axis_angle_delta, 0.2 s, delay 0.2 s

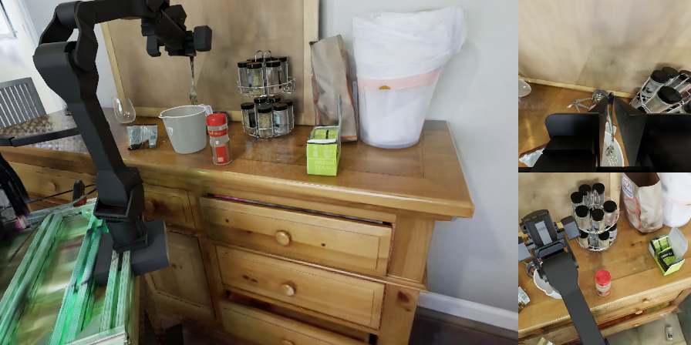R 244 367 272, 48 71 -52, 83 -55 3, 8. Camera 134 -593 347, 25 85 -46, 94 -32 -9

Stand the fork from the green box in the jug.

position: -4.4 2.0 -0.1; rotation: 0.15 0.49 0.86 4.2; gripper: 0.0
